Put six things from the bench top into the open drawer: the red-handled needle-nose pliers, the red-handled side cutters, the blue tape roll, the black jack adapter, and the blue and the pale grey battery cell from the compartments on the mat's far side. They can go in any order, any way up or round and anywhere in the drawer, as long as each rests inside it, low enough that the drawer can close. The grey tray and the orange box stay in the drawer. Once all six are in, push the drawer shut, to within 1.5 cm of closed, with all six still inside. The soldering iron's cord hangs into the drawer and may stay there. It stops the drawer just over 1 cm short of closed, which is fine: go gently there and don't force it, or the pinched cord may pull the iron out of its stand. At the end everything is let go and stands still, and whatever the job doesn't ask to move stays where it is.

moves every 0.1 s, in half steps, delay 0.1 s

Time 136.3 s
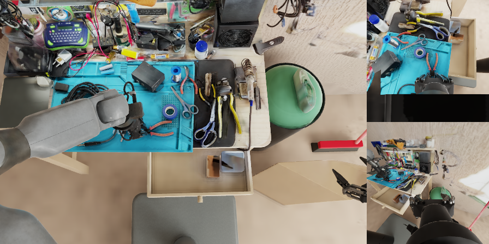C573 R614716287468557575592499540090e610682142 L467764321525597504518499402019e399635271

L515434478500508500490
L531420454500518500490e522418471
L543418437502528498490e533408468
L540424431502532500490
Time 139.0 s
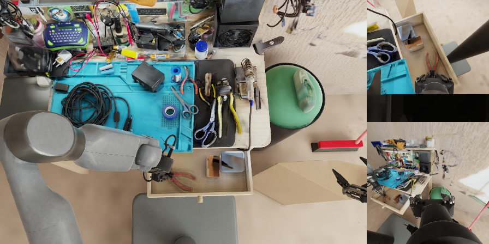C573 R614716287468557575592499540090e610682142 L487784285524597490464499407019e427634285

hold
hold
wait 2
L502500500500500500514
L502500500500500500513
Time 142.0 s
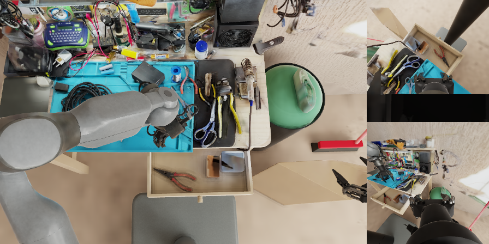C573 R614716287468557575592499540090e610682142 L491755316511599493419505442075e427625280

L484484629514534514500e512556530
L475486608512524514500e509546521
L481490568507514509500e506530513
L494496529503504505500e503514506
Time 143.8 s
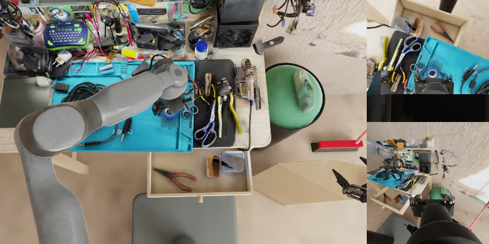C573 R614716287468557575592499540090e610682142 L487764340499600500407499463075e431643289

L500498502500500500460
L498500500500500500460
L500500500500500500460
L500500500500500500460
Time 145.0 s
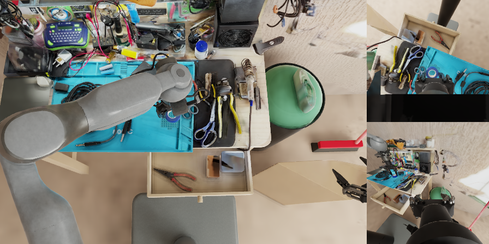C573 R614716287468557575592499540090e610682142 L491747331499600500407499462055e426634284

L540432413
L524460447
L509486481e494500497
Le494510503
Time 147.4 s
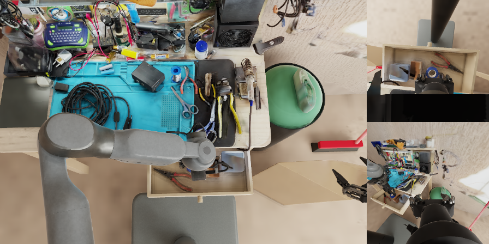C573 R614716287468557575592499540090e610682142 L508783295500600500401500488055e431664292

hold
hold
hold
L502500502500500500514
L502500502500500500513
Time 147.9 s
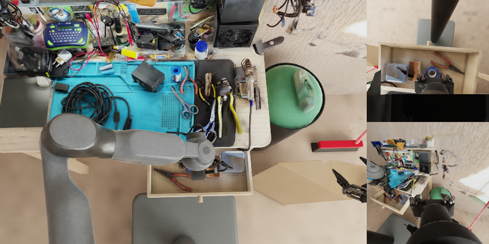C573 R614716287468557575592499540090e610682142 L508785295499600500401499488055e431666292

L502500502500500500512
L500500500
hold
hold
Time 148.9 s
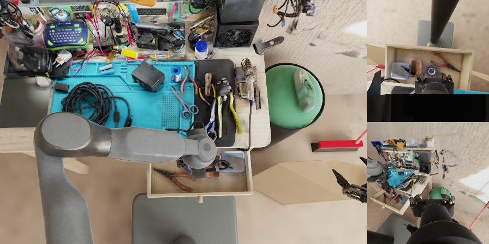C573 R614716287468557575592499540090e610682142 L507775295499600500401499488066e429661291

L487410508500474498508
L471416520500466500506
L460424529502464500500
L471458520502478500500
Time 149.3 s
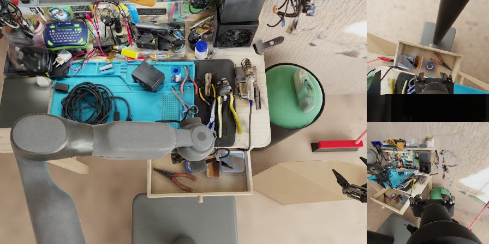C573 R614716287468557575592499540090e610682142 L503758298499600500405499469074e422654289

L491486505500494500500e493482495
L499500496e502490498
hold
hold
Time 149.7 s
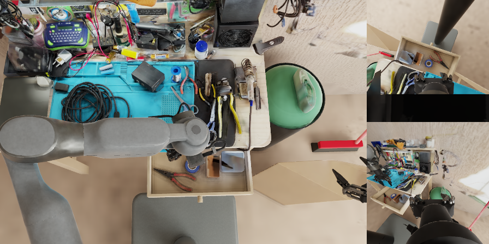C573 R614716287468557575592499540090e610682142 L501754300499600500407499464074e419651287

hold
L487504506500492500500e492496497
L457508530496470501500e479484489
L417510561494442503500e463466477
L378508594497418504500e450454467
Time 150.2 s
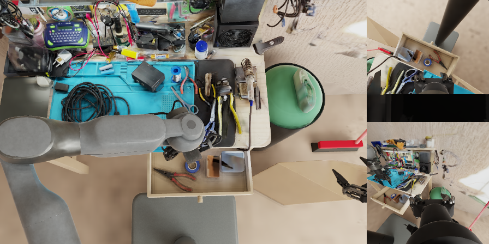C573 R614716287468557575592499540090e610682142 L496755302499600497413498451074e416649285

L349502610501404504500e441450458
L335494614504402503500e442452454
L336486605508410503500e448458454
L357484583508426503500e459468460
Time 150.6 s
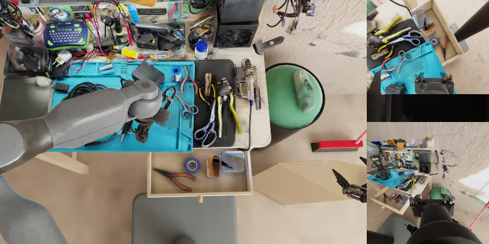C573 R614716287468557575592499540090e610682142 L467755322500600496460497408074e406640278

L409488548506454503500e475480474
L459494521504482503500e489492488
L492498503
L500498502
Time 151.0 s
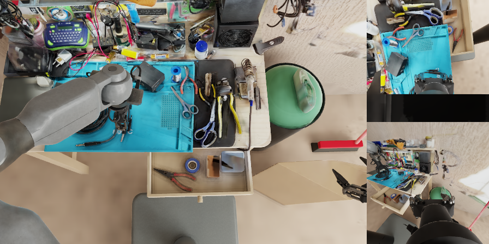C573 R614716287468557575592499540090e610682142 L451754330499600499487499401074e401637273

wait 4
L498526500e499514506
L496574499e503542519
L495592493e505552523
L497556492e504530513
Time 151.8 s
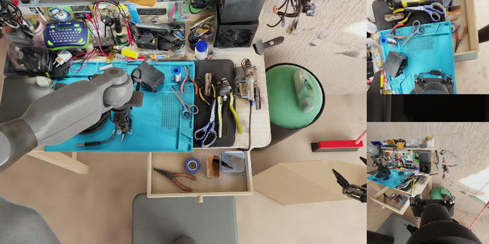C573 R614716287468557575592499540090e610682142 L451762331499600500487500401074e401640275

L500516498
hold
hold
hold
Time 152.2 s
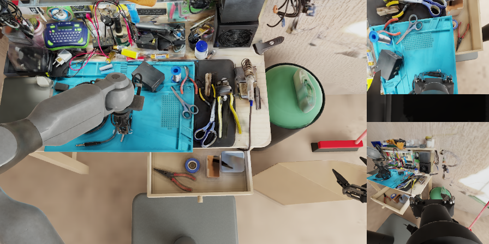C573 R614716287468557575592499540090e610682142 L450766330499600500487500401074e401643276

hold
L504502499
L504502499500500498460
L502500500500500500460
L500500498498498500460e506492501
L500502498498498500460
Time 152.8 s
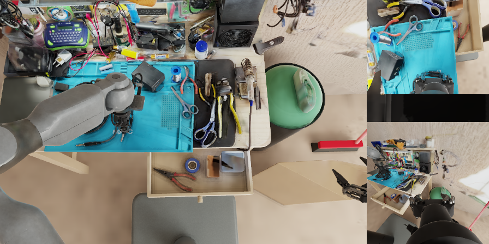C573 R614716287468557575592499540090e610682142 L451766330500600500487500401061e401643276

L498502500500500500460
L498502500500500500460
L498480498
L500460498
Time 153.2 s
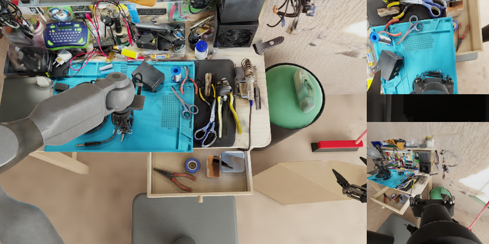C573 R614716287468557575592499540090e610682142 L451766330500600499488499401061e402642276

L501442504500506500490
L501436504500514500490
L499458504502510500490e510460489
L499484504e509474495
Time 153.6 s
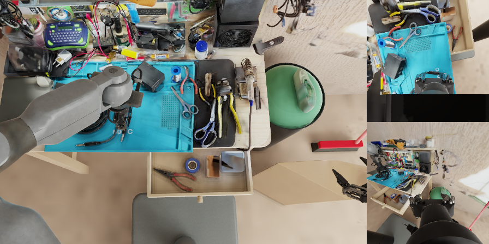C573 R614716287468557575592499540090e610682142 L451756330500600499482499402061e402637274

hold
hold
L502496502
L502496502
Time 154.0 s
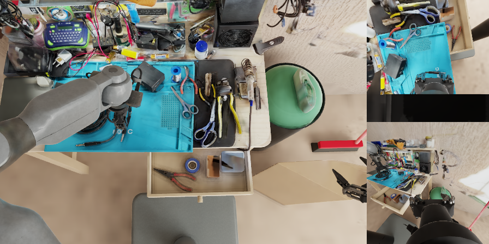C573 R614716287468557575592499540090e610682142 L451755330499600499481499402061e403635274

hold
hold
hold
L523502491500510500490e507502505
L580508461496540499490e529508522
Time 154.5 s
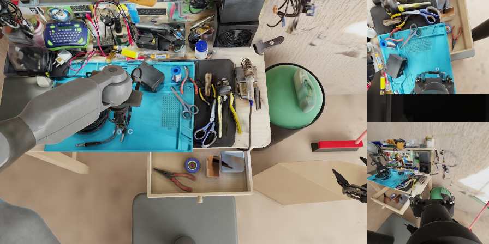C573 R614716287468557575592499540090e610682142 L451755330499600500481499402061e404635275

L653516416492576501490e557520542
L702520368490604501490e583532558
L719514334492620499490e597542560
L705504318496624497490e602548554
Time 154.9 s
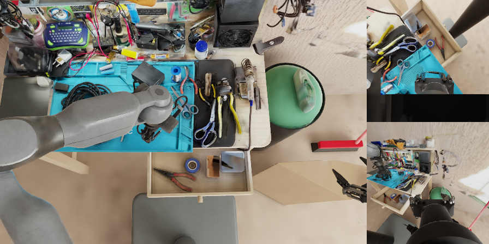C573 R614716287468557575592499540090e610682142 L481757314497600498431496428061e415638282

L676492324499614494490e597548544
L633486353501590492490e578542531
L580488406501556494490e550528517
L532494456500522498490e521514507
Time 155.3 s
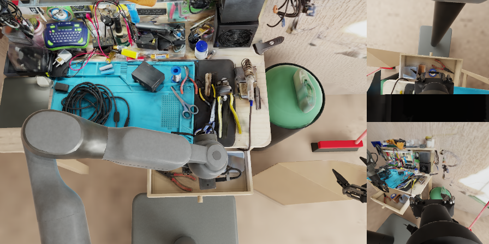C573 R614716287468557575592499540090e610682142 L513756284499600500400499491061e432646290

L505498491
hold
hold
hold
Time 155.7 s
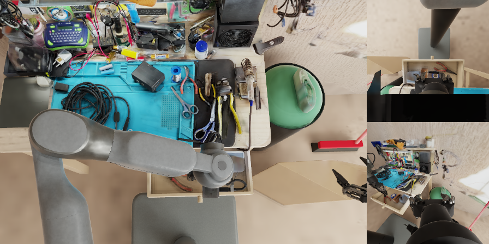C573 R614716287468557575592499540090e610682142 L515755281499600500400499497061e435649291

L504518499e501520504
L512562498e514560512
L521612491e528606516
L523642477e535632513
L523636465e534628503
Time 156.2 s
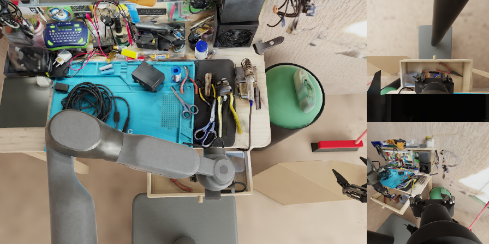C573 R614716287468557575592499540090e610682142 L519770281499600502400500497061e438660293

L517594468e523588497
L508540483e510538497
L502510500
hold
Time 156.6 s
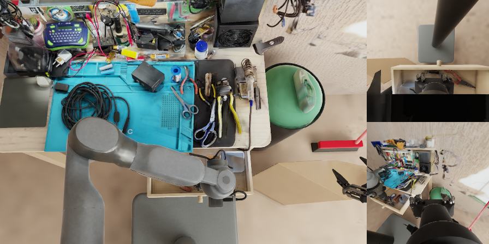C573 R614716287468557575592499540090e610682142 L521785276499600500400499497061e442676293

hold
hold
hold
L500500500500500500514
L500500500500500500513
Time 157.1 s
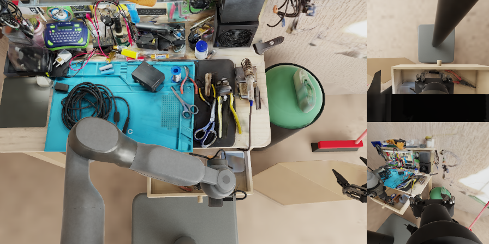C573 R614716287468557575592499540090e610682142 L521785276499600500400499497061e442676293

L500500500500500500512
hold
hold
hold
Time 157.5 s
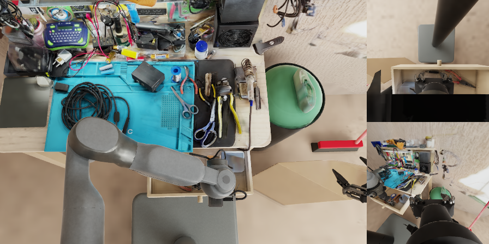C573 R614716287468557575592499540090e610682142 L521785276499600500400499497073e442676293

hold
L500480500
L500460500
L502422502
L502398502
L498386512500502498488
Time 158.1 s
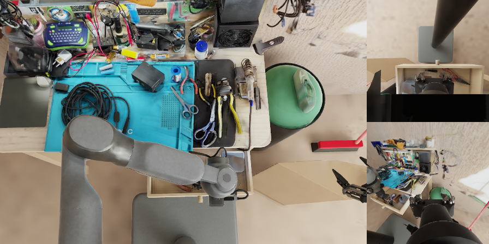C573 R614716287468557575592499540090e610682142 L521775276498600500400498496073e440671293

L490388517500502498488
L478396531502500498491e459414488
L471400536e456408484
L458410553
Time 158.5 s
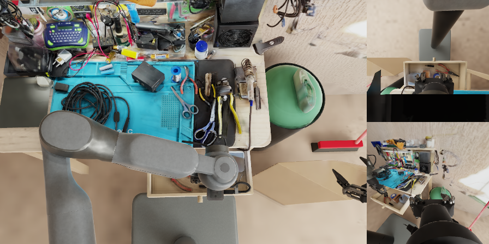C573 R614716287468557575592499540090e610682142 L518754280499600499400499497062e433657292

L449420560
L468454538e464452481
L492482515e493466491
hold
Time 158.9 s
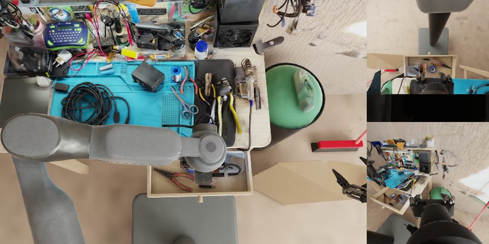C573 R614716287468557575592499540090e610682142 L511742289500600500400500496062e424647288

hold
hold
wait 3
L501504518502498498500e498498500
L496512574507494495500e488496496
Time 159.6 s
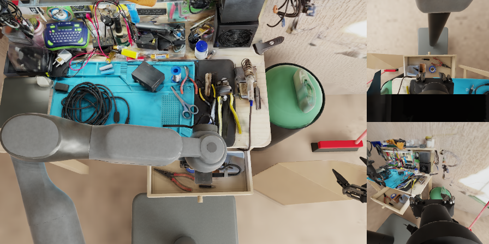C573 R614716287468557575592499540090e610682142 L510742289500600500400500497062e424645288

L479524653516490490500e475494490
L445530721524484489500e462492485
L393532760529480494500e456492482
L337526772531480498500e451490477
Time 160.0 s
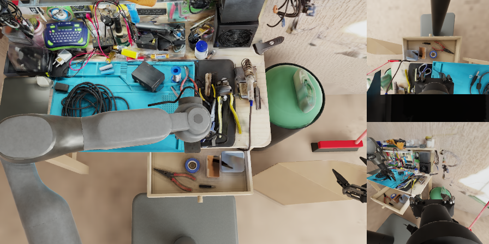C573 R614716287468557575592499540090e610682142 L505747321507599513401508493062e420644286

L378512665518486500500e468494485
L348504651515488506500e468494483
L302502664517494508500e464494481
L321500629513486510500e468496483
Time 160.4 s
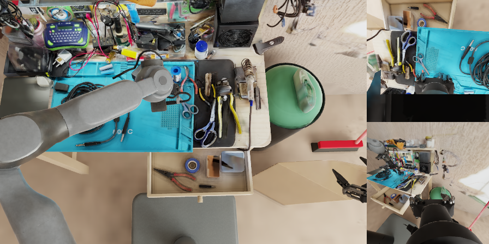C573 R614716287468557575592499540090e610682142 L478750358505596527401509488062e413642283

L324492593509488511500e472496484
L321488580507498511500e474494484
L281484579508488513500e467496479
L359486543505490509500e480498487
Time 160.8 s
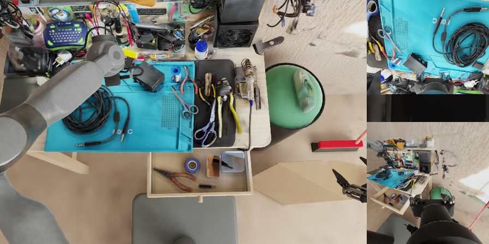C573 R614716287468557575592499540090e610682142 L440749378497594533401502483062e407642279

L447494515e494498497
L487498504
hold
hold
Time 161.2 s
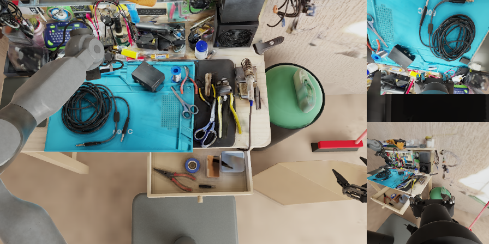C573 R614716287468557575592499540090e610682142 L428748381493594534402500480062e405642278

hold
L499534504500498500500e505522511
L497602504500492500500e513564526
L499630496498490502500e516578528
L499584490e510548517
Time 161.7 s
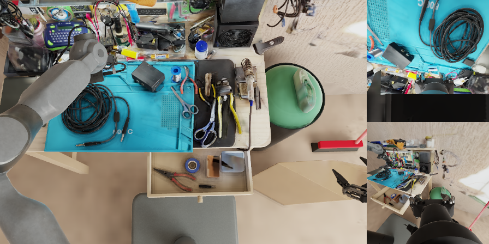C573 R614716287468557575592499540090e610682142 L427759382492594534403500477062e406647280

L502518502
hold
hold
hold
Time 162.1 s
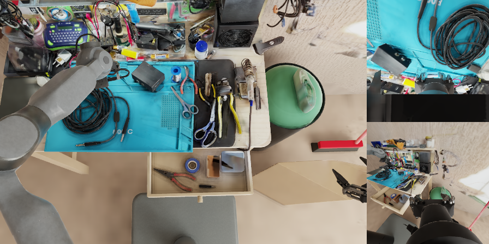C573 R614716287468557575592499540090e610682142 L427765382491594533403499476062e407652282

L500502498500500498460
L500502498500500498460
L498502498500500500460
L500502500500500500460
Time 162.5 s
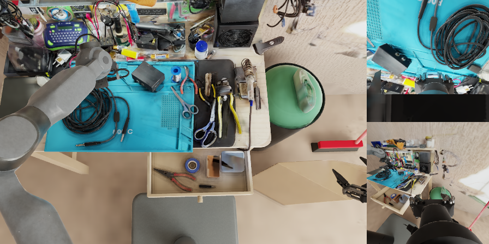C573 R614716287468557575592499540090e610682142 L428765382491594534403500475048e407652282

L500502500500500500460
L500502500500500500460
L500482498
L500462498
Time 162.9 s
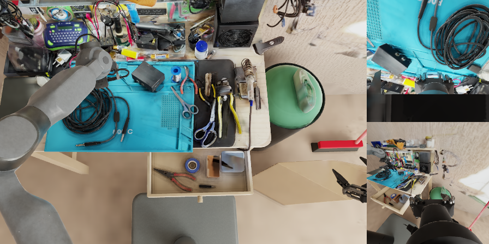C573 R614716287468557575592499540090e610682142 L427765382491594534403500475048e406651281

L515428476
L532408458
L552408443
L560418432
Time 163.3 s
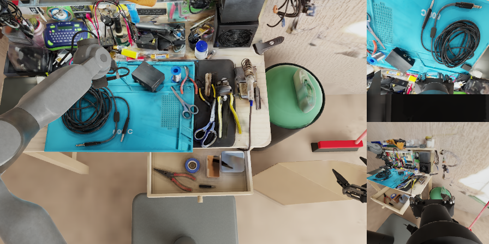C573 R614716287468557575592499540090e610682142 L430752376490594533403499474048e403643277

L561428424
L561428422
L539456453e495460477
L516482484e503480490
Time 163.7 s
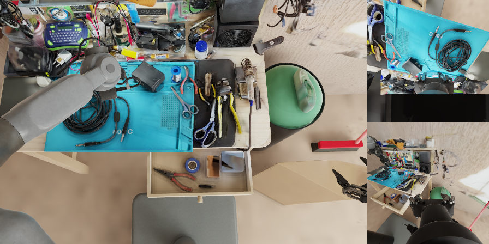C573 R614716287468557575592499540090e610682142 L441738362491594533403500475048e399633270

hold
hold
L500496502
L500496502
hold
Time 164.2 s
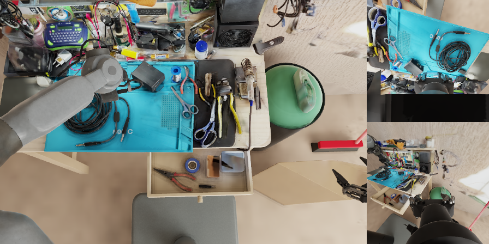C573 R614716287468557575592499540090e610682142 L442737360491594533403500476048e399631269

hold
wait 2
L520504489498502500490e506498503
L575518454496508497490e519492509
L639536402493516495490e536484517
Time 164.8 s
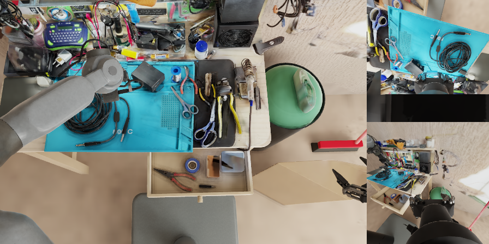C573 R614716287468557575592499540090e610682142 L445738359492594533403500476048e400630270

L675550344489524494490e549478523
L667556303484524496490e557476524
L638556277482524500490e561476523
L595548281481522503490e558478520
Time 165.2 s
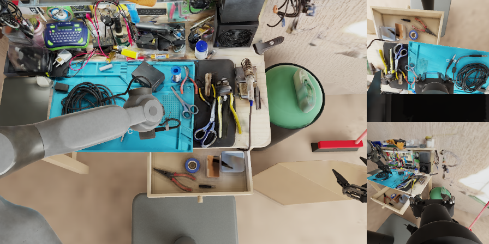C573 R614716287468557575592499540090e610682142 L476747329499596527401503487048e410627274

L552536313483518506490e548484515
L521520380489510505490e529490508
L505508448496506501490e512496504
L502500488
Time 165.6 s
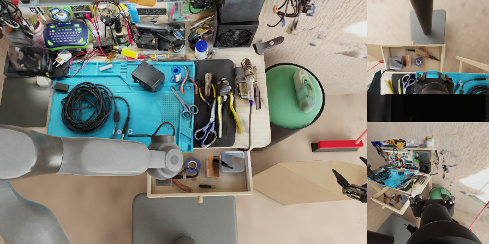C573 R614716287468557575592499540090e610682142 L486754298499598517400500496048e418624277

hold
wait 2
L499536504500498502490e513524520
L501618510e537582556
L498688498e554632576
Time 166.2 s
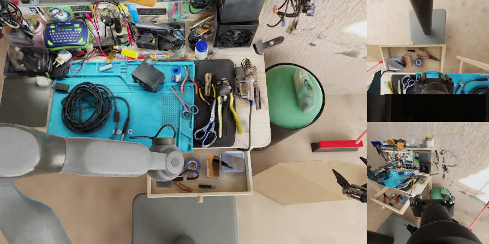C573 R614716287468557575592499540090e610682142 L486759299499598519400500497048e420627279

L493670481496500501490e546622559
L494584483e523562525
L498520500
L501502504
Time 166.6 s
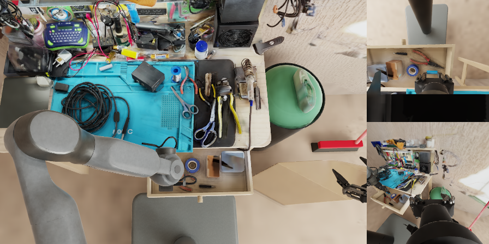C573 R614716287468557575592499540090e610682142 L485783297499599517400499497048e427645288

hold
hold
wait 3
L502500500500500500514
L502500500500500500513
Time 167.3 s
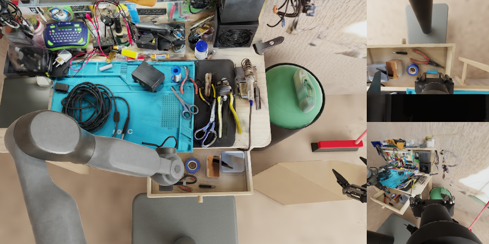C573 R614716287468557575592499540090e610682142 L486783297499598517400500497048e427645288

L500500500500500500512
hold
hold
hold
